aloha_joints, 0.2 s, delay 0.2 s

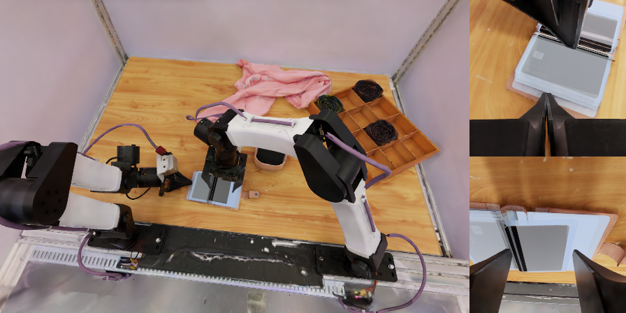R joints 59 127 95 -56 -2 62, 180 68 24, -1 7 -100, -6 -100 -7, 66. L joints 4 79 6 16 66 57, 182 173 21, 28 -90 -33, -96 -29 -2, 0. Camera -116 -3 714, 50 5 -86, 11 -99 0
[0.069, 1.375, 0.098, 0.277, 1.157, 0.988, 0.00, 1.027, 2.209, 1.658, -0.971, -0.043, 1.087, 0.75]

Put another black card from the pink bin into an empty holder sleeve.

[0.075, 1.391, 0.095, 0.250, 1.127, 1.000, 0.00, 1.027, 2.209, 1.657, -0.955, -0.044, 1.088, 0.65]
